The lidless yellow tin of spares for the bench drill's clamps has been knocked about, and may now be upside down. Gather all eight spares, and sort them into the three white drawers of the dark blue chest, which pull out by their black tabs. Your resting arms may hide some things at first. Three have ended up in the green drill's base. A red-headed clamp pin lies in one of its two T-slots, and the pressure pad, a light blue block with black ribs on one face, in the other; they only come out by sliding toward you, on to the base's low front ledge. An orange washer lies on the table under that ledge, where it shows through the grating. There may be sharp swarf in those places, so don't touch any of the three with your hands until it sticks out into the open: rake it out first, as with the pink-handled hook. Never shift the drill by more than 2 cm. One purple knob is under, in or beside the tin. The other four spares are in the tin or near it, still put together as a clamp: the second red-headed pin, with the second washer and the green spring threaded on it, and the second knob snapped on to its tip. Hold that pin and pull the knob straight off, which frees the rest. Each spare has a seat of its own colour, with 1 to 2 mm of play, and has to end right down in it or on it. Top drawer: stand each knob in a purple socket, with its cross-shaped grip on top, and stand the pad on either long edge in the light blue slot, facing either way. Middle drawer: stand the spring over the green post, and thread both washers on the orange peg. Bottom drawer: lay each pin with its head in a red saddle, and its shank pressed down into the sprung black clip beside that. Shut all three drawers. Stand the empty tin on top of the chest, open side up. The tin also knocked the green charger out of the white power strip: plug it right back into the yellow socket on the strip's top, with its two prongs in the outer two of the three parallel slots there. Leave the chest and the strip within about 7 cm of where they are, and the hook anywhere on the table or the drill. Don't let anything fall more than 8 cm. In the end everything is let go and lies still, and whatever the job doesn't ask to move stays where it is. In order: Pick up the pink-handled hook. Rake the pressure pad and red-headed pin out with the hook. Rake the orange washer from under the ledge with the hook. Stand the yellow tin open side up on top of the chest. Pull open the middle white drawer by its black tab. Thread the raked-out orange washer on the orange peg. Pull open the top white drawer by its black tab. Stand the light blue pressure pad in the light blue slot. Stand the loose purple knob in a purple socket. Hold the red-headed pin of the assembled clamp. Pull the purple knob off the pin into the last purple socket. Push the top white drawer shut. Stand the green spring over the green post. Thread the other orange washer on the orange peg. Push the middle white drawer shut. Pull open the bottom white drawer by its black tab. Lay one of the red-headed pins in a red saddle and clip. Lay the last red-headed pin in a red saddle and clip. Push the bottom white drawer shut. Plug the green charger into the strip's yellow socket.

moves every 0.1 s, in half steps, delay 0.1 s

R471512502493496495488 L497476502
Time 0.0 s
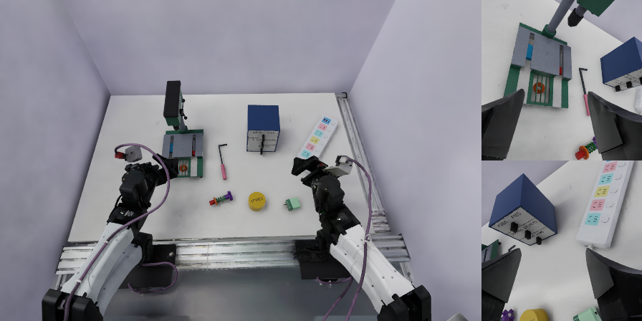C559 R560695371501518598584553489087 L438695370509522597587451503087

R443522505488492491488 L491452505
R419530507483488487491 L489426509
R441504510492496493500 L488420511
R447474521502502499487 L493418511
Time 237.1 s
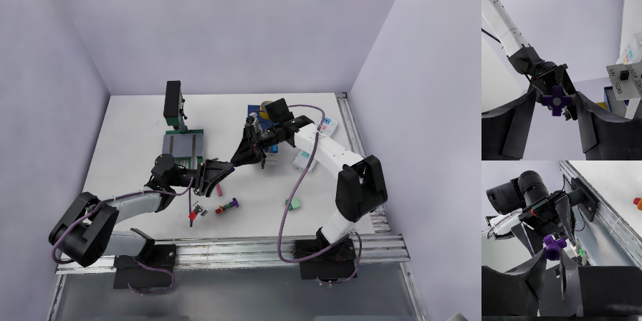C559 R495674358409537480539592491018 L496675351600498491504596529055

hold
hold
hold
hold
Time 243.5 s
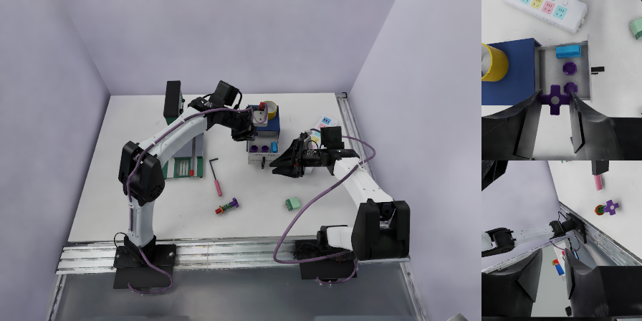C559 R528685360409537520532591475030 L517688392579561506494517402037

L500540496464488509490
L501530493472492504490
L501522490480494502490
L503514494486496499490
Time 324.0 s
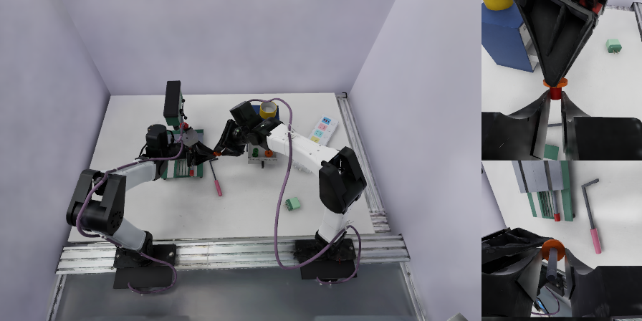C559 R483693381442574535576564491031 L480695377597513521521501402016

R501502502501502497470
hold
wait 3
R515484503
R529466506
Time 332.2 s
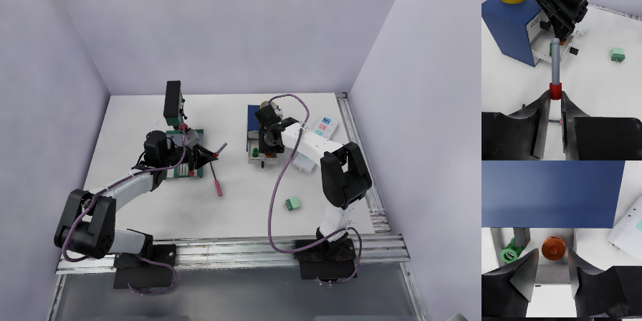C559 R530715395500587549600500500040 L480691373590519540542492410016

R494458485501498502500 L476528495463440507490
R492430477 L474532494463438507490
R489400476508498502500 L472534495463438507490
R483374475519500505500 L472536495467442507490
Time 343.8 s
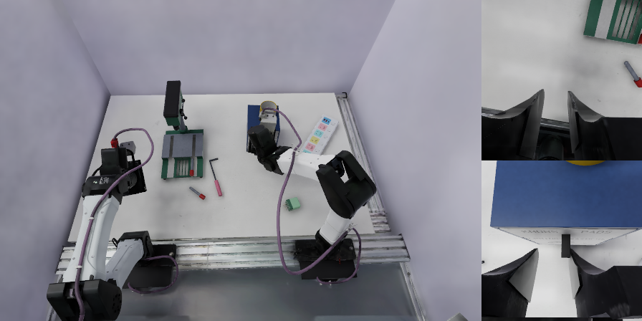C559 R520713401495550587600508502038 L417700349488582556598501520033

R531572457518506483494
R535564464510506481500
R535568464504506479500
R534572462499504478500
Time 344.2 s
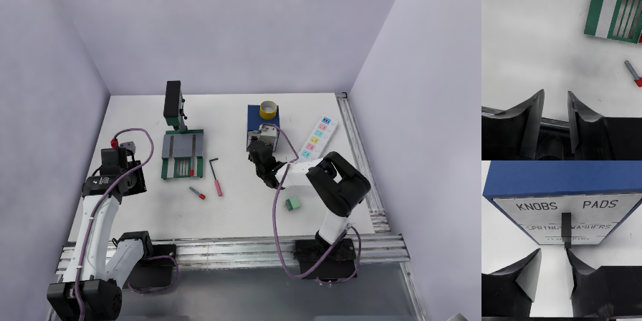C559 R519715400496536593600509501033 L417700348488582555598501520033

R532576463499502478500
R537574463499502478500
R538570462502504478500
R539564464499504478500
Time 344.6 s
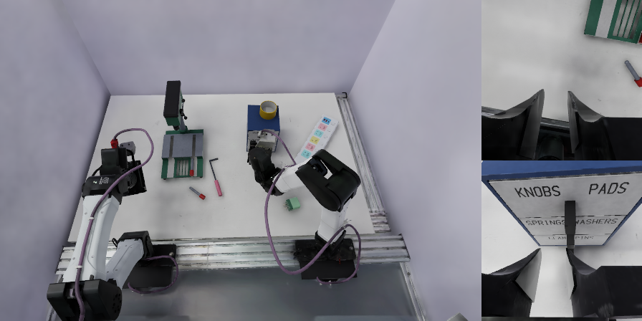C559 R519719400495529596600510502032 L417700348488582555598501520033

R539558464494506478500
R538552462489504476500
R537548460484504477500
R537550460484504477500
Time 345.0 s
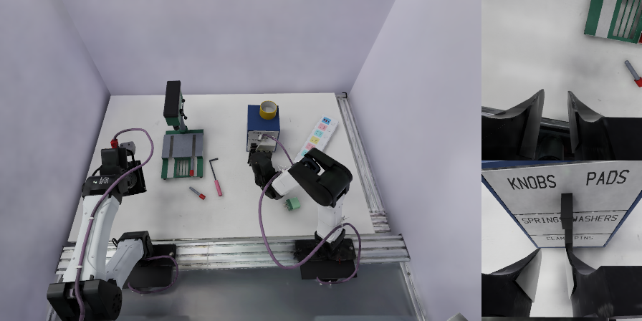C559 R519720401496525597599510502032 L417700348488582555598501520033

R537550460484504477500
R537548463484504477500
R526542469485502481500
R513530479488500486500
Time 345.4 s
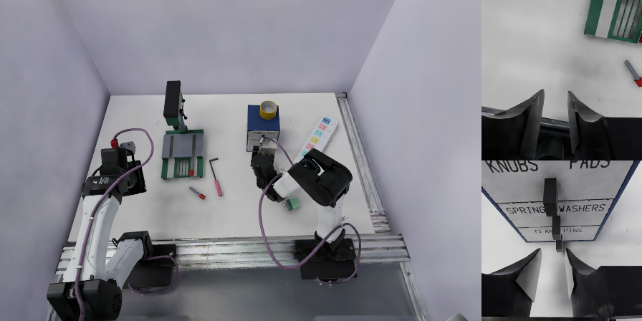C559 R523723398500527596600504499032 L417700348488582555598501520033

R507522484490498490500
R506516490492498493500
R503510494494498497500
R501502497
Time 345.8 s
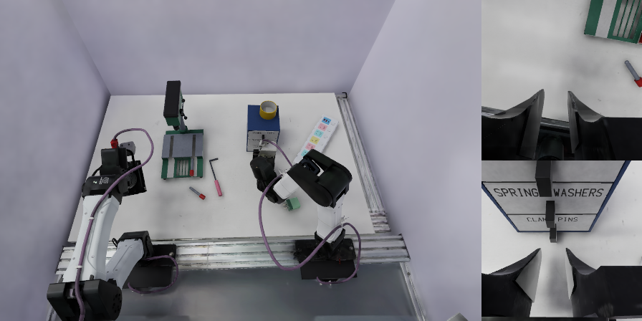C559 R525726396501531595600499499032 L417700348488582555598501520033

R496496500
R494496501
R494496501
R497500502
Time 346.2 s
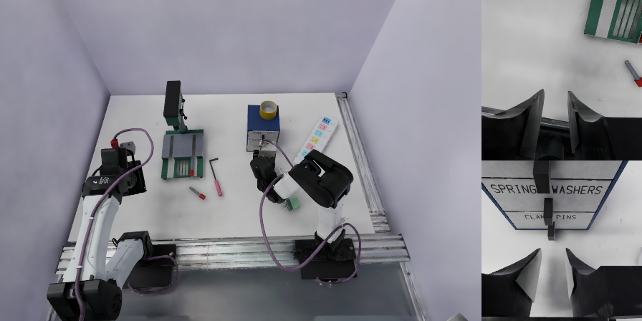C559 R525726396501532595600499499032 L417700348488582555598501520033

R497500502
R497498502
R497498502
hold
hold
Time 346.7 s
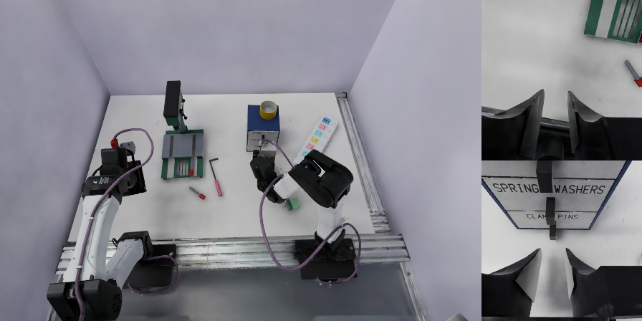C559 R524726396500532595600499500032 L417700348488582555598501520033

hold
R500502521503502501513
R502506536503504501513
R501508546503504501510
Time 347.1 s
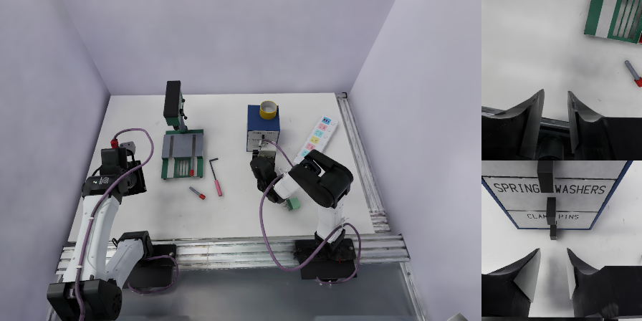C559 R524726396500532595600500500044 L417700348488582555598501520033

R502510547
R499506547
R496502541
R495502540
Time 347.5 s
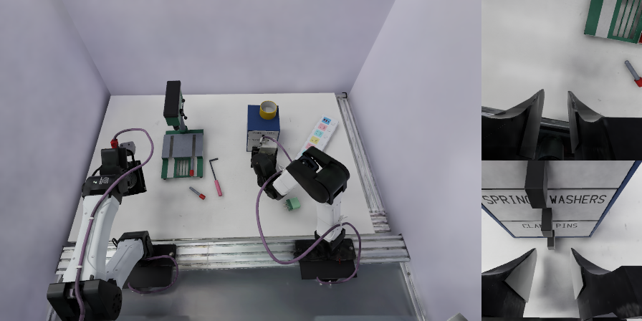C559 R525727401501532595600501499045 L417700348488582555598501520033

R495502532
R496504530
R497504532
R498504533
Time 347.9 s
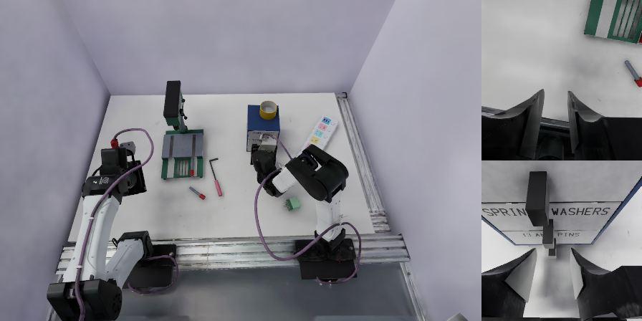C559 R524727403501532595600501499045 L417700348488582555598501520033

R500504532
R500504525
R498506522
R498506517
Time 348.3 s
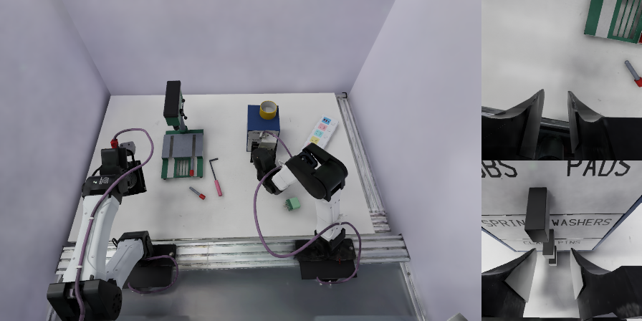C559 R524727405501531595600502499045 L417700348488582555598501520033

R500506516
R500506516
R500506516
R502506515
R502504508
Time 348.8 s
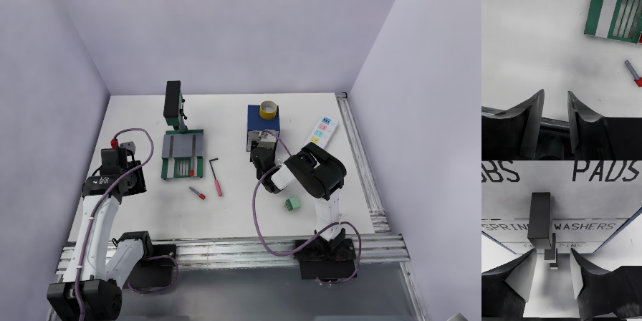C559 R524728406501532595600500499045 L417700348488582555598501520033

R500498509
R500494509
R500494509
R499494507
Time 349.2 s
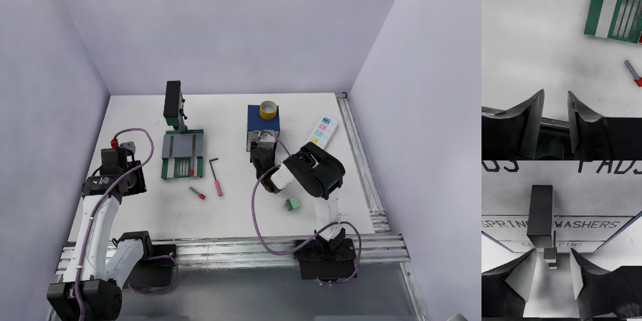C559 R524728406501532595600499499045 L417700348488582555598501520033

R499494507
R499494507
R499494507
R499494507
R500492509
R498494488
R494494473
R494494462
R495494455
R499494450501502502485
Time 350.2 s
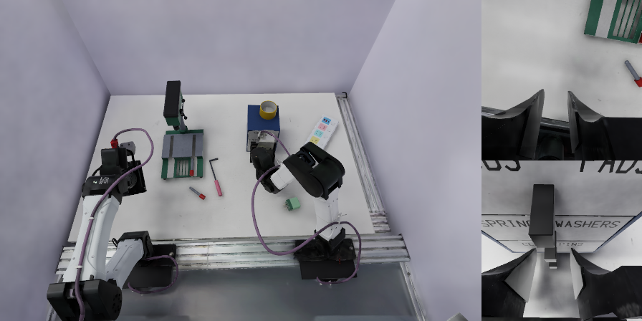C559 R524729405501532595600498500045 L417700348488582555598501520033

R502492451502502503485
R505484456503504505488
R506482458503504505500
R506484458503504505500
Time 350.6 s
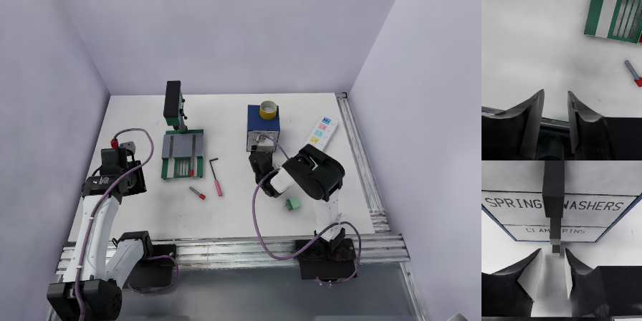C559 R523729402500532595600498500030 L417700348488582555598501520033

R506486458500504504500
R507490459
R508492466
R511498466
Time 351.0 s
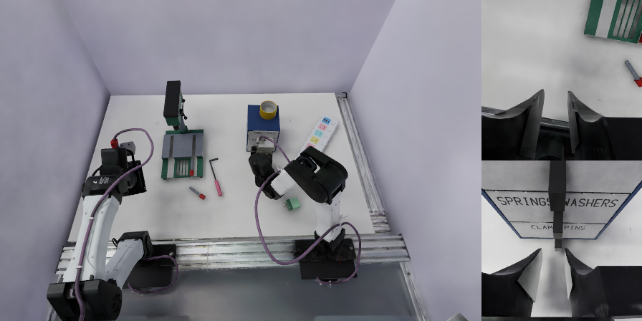C559 R522726400500531595600499500030 L417700348488582555598501520033

R513504470
R513506470
R511504471
R511504471
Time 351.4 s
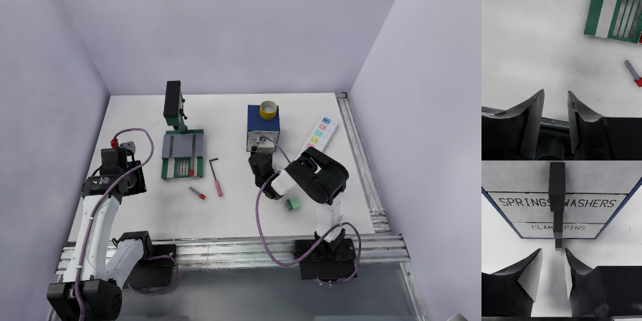C559 R523726399500531595600499500030 L417700348488582555598501520033

R508502474
R505500485
R504500495
R503502498
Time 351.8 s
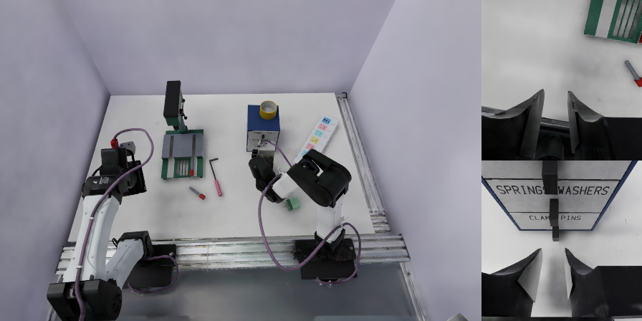C559 R524726396501532595600500499030 L417700348488582555598501520033

hold
hold
hold
hold
R502504520502500499515
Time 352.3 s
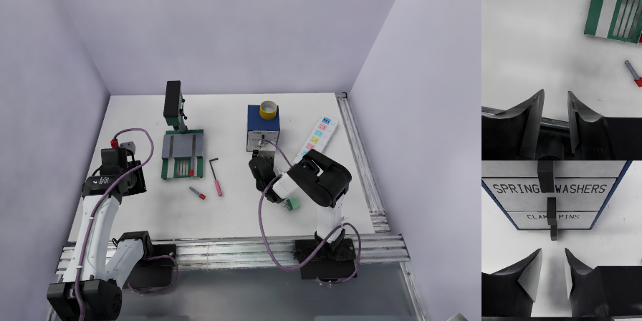C559 R524727396502532595600500498030 L417700348488582555598501520033

R504506535502500499515
R505508545502500499512
R502508547
R494502550
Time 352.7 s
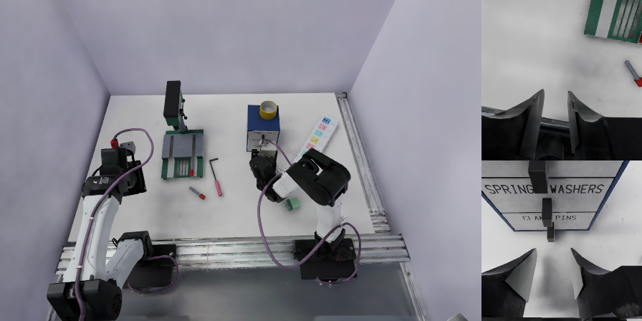C559 R526728398504533594600499496045 L417700348488582555598501520033

R487496546504496502500
R485494546504494502500
R485496538503494501500
R489500536
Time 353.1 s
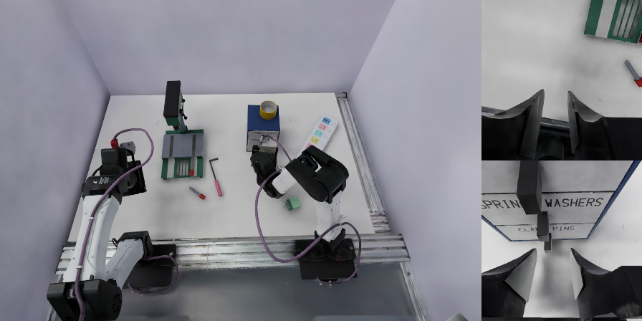C559 R526728402504532595600500496045 L417700348488582555598501520033

R487500537
R488500539
R490500538
R490502531
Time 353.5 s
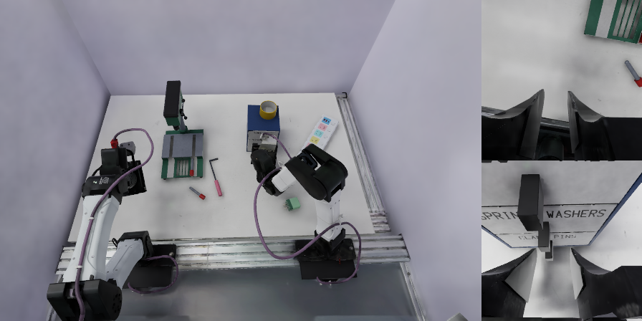C559 R526727404504532595600500496045 L417700348488582555598501520033

R491504524
R491506521
R491504521
R491504521
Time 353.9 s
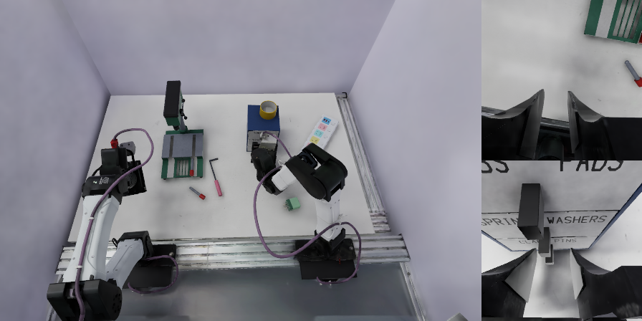C559 R525727405503532595600500497045 L417700348488582555598501520033

R492502518
R493500511
R496496509
R498492508
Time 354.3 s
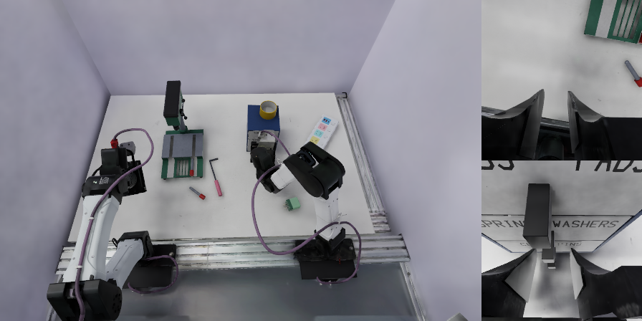C559 R525729406502533594600498499045 L417700348488582555598501520033

R498492508
R498492508
R498490508
R498490508
R498492508
R498492508
R498492508
R496492489
R492492474
R490492462
R490494455
R497492451502502503485
R504496447501502502485
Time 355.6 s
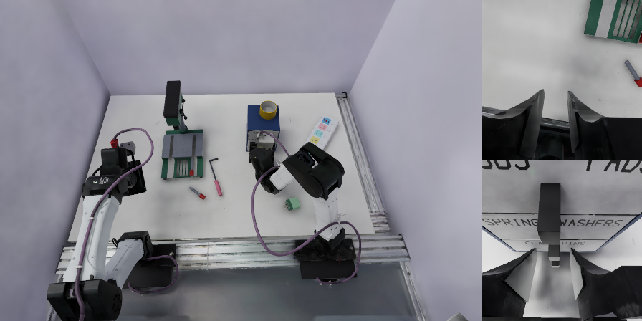C559 R523729405500532595600499500042 L417700348488582555598501520033

R511492450499504503489
R510488453
R510490453
R512494452
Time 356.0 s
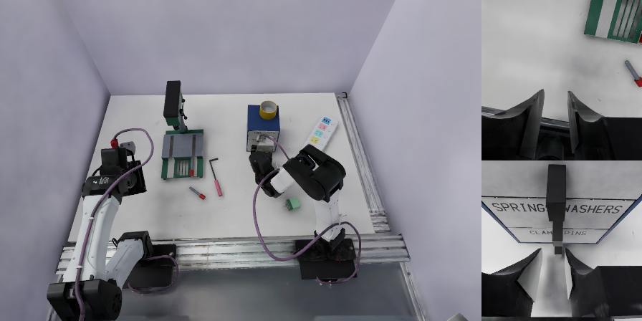C559 R522727402499531595600500501030 L417700348488582555598501520033

R513500454
R514502460
R514502464
R515506466496506498500
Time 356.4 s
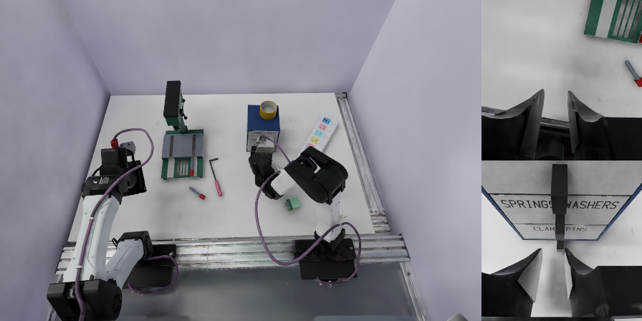C559 R522726400499530595600501501030 L417700348488582555598501520033

R515506466496504498500
R515506466
R515508466
R512506472
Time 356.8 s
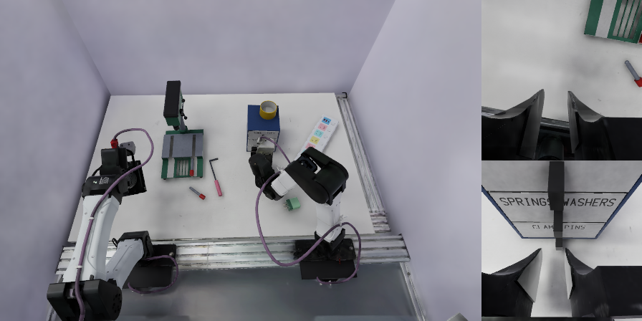C559 R523726398500531595600500500030 L417700348488582555598501520033

R509504483
R506504494
R505504497
hold
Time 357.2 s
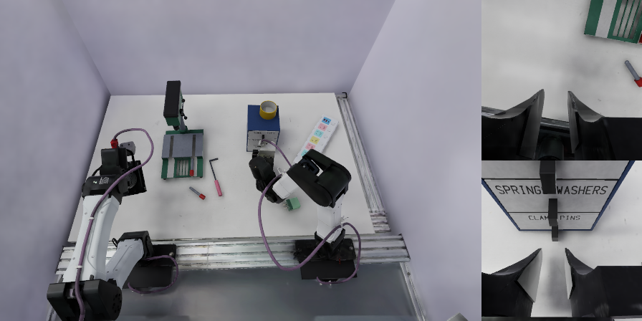C559 R524727396501531595600500499030 L417700348488582555598501520033

hold
hold
hold
R502504520500500500515
R505506534500502500515
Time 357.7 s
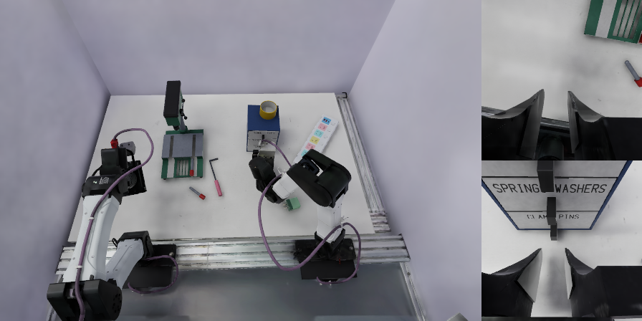C559 R524727396502532595600500498034 L417700348488582555598501520033

R505506545500502500511
R500506548
R494506550
R490506543
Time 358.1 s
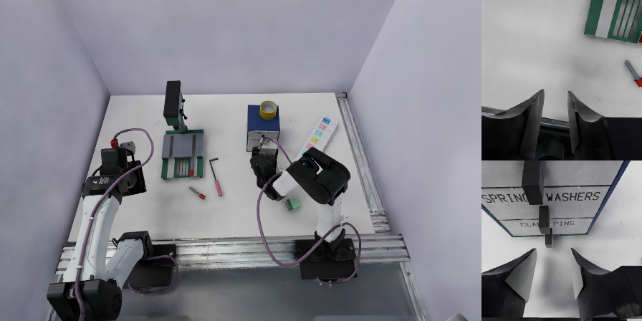C559 R526727400504531595600500495045 L417700348488582555598501520033

R488506539501494497500
R489506534501494497500
R489506534501494497500
R490502535502494499500
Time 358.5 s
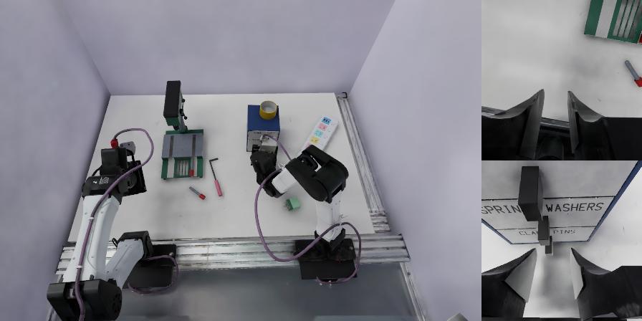C559 R526728402504532595600500496045 L417700348488582555598501520033

R488500539
R490500538
R488500532502494499500
R487502526502494499500
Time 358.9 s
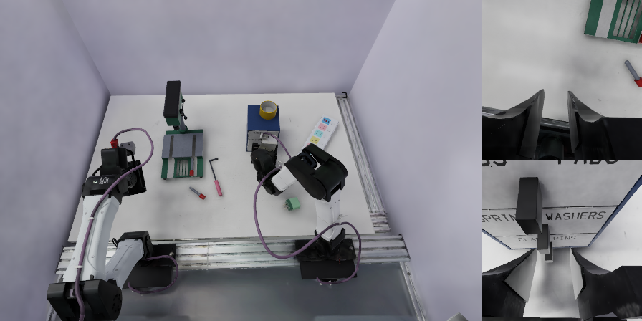C559 R526727404504532595600500496045 L417700348488582555598501520033

R488502523
R490502522
R490502522
R490500519
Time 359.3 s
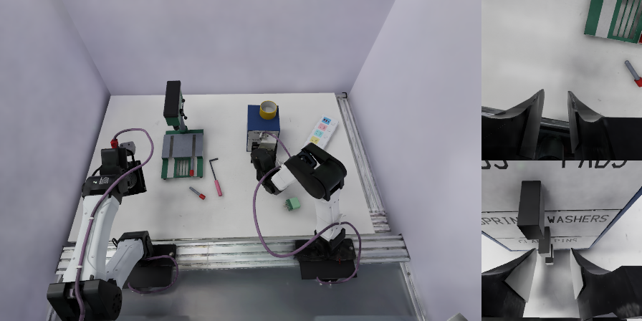C559 R525728406503532595600499497045 L417700348488582555598501520033

R494498513
R495494507
R498490508
R498490508
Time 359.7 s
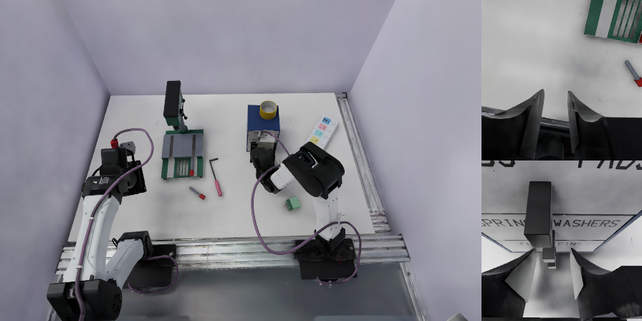C559 R525729406502533595600498499045 L417700348488582555598501520033

R499490507
R498490508
R498490508
R498490508
R498490508
R499490507
R499490507
R496492489
R493492472
R492492461
R492492454502500503500
R496492449502500503485
R505498444498502501485
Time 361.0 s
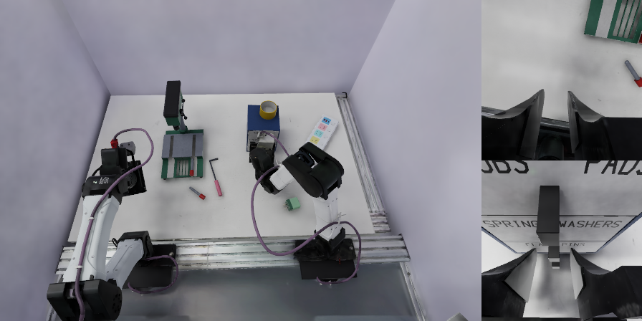C559 R523727405500530595600500500042 L417700348488582555598501520033

R511502443496502498488
R512506445494504497500
R514508444494504497500
R514512444493504495500
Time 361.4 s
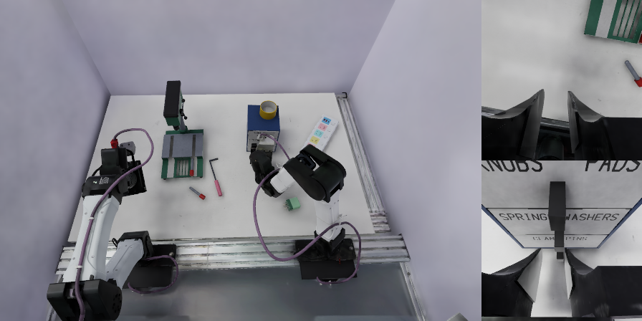C559 R522725403499528596600502500030 L417700348488582555598501520033

R517516444492504493500
R520520450492504493500
R521520456492504493500
R520522459491504492500
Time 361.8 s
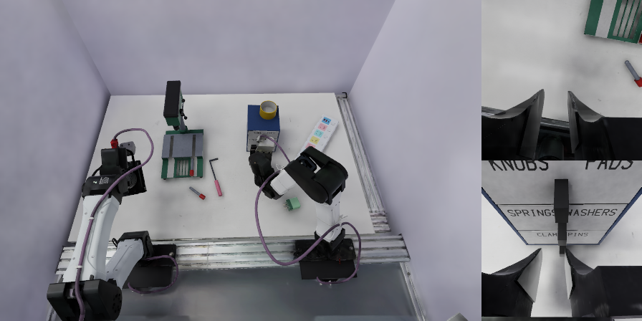C559 R521724401499528596600503500030 L417700348488582555598501520033

R518520460492504493500
R518520460492502493500
R517520461492502493500
R515518466492502493500
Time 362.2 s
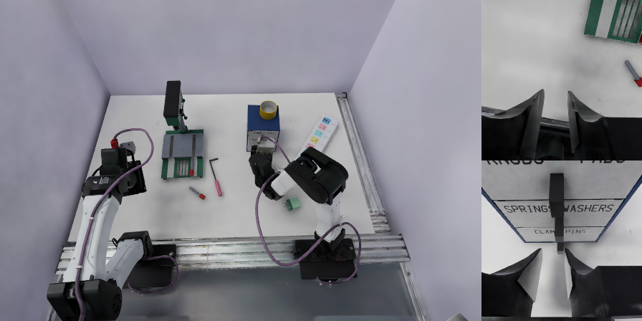C559 R522725399500529596600502500030 L417700348488582555598501520033

R511514480493502495500
R510512490495502496500
R509510495
R503506498
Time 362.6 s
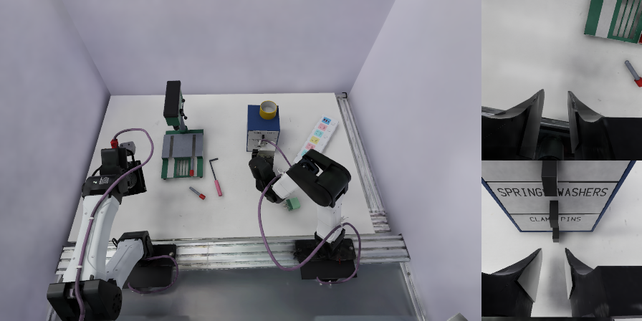C559 R524726396501531595600500498030 L417700348488582555598501520033

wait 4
R500504516
R502506529
R505510536500502500500
R500510537
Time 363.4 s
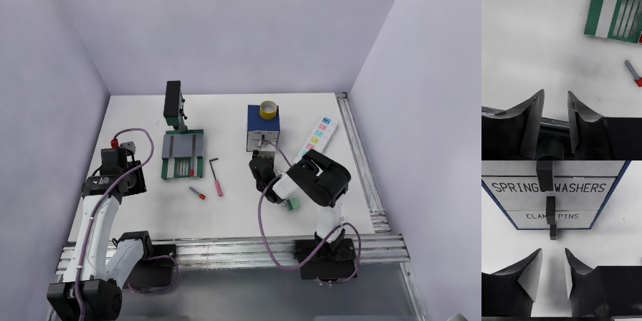C559 R525728396503532595600499498030 L417700348488582555598501520033

R493506541
R489502536
R489502536502494503500
R489502536503494501500
